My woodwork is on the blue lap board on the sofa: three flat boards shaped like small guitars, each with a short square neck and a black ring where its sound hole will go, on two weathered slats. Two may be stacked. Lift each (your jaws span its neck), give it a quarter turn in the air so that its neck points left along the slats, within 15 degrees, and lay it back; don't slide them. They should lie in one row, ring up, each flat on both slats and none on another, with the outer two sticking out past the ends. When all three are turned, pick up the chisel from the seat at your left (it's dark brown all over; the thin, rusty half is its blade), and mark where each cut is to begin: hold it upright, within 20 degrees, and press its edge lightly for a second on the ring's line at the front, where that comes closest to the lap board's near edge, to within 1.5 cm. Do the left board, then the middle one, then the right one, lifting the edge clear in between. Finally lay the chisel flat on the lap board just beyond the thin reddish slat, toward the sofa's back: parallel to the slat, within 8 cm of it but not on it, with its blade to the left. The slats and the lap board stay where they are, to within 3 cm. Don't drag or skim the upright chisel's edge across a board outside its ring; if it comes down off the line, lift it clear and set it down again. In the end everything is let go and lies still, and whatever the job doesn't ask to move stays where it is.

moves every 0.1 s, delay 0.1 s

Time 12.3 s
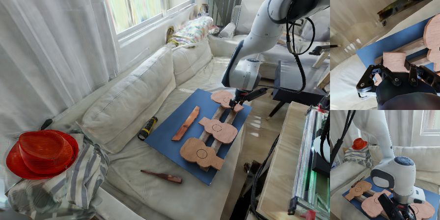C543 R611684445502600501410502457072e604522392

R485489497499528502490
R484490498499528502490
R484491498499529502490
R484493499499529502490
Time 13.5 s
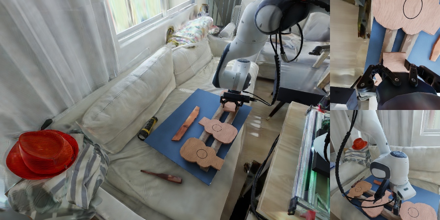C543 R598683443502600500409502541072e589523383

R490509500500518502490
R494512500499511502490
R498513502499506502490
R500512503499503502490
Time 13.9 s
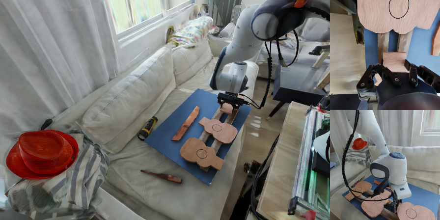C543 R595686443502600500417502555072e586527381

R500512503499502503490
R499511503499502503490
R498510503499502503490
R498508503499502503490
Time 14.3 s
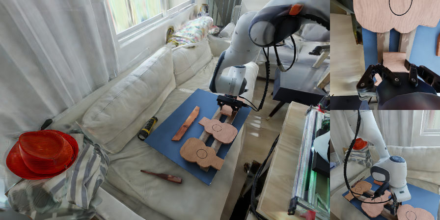C543 R596690443503600500417502556072e586531381

R497507502499501503490
R497506502499501503490
R497505502499501504490
R497504502499501504490
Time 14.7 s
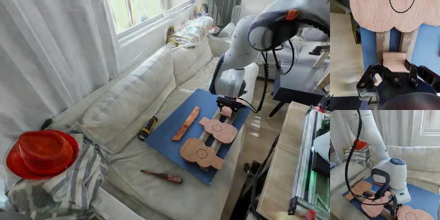C543 R596693443503600500417503556072e586534381

R497503502499502504490
R497502502499501504490
R496502501499501504490
R496500501499501504490
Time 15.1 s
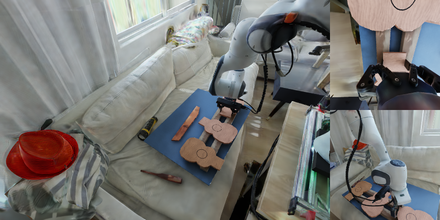C543 R596695443504600500417503556072e586535382

R496499500499501504490
R496499500499501504490
R496499500499501504490
R496499500499501504490
R496499500499501504490
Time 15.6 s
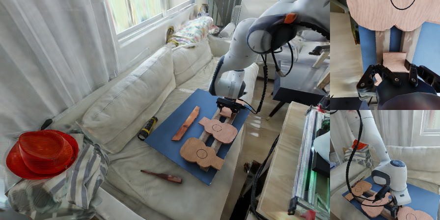C543 R596695443503600500418502557072e586536382

R496499500499500503490
R497498499
R497498499
R498498498
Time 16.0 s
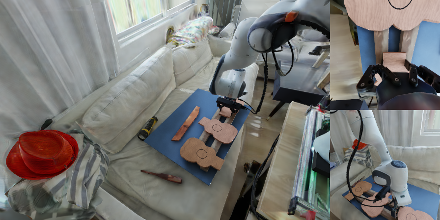C543 R596695444501600500419501558072e587536383

R498498498
R498498498499499501518
R498497498499499501518
R498489498500500501518
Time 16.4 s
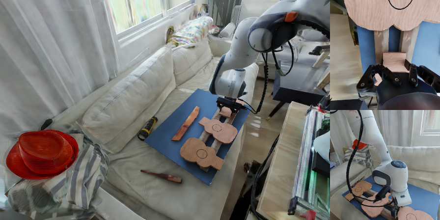C543 R595695444501600500418501558076e587535383

R499482499500500500510
R500462498500499500500
R501444495499498499500
R496442488499490499500
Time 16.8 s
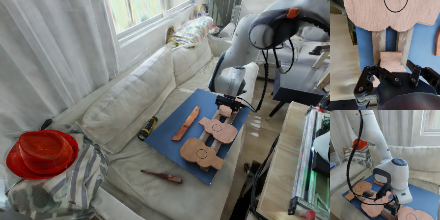C543 R593691445499600501418498557090e587532383

R491446482499483498500
R487461476499477497500
R486476473499475496500
R485488473499474495500
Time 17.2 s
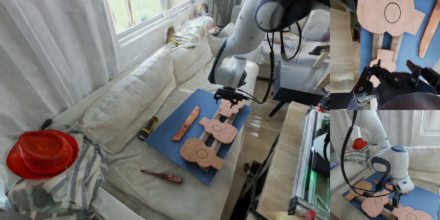C543 R587678444496600501410496543090e587520380

R486494475500474495500
R487497479500473496500
R487497482501473496500
R488496485502473496500
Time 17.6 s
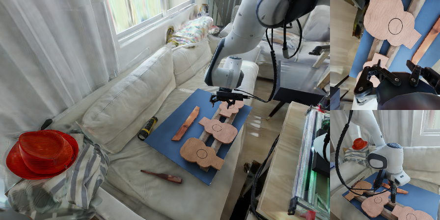C543 R580677438497600498402497517090e585517377

R488495486503473496500
R487495486503473496500
R486495486503473496500
R486495486503473496500
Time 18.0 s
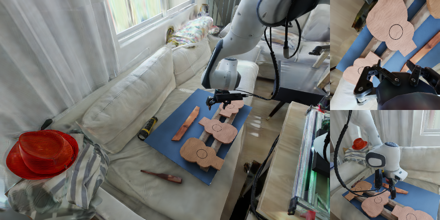C543 R573677435497600497401497490090e584516376

R486496486503473497500
R486496485503473497500
R486496485503473497500
R486497486504474497500
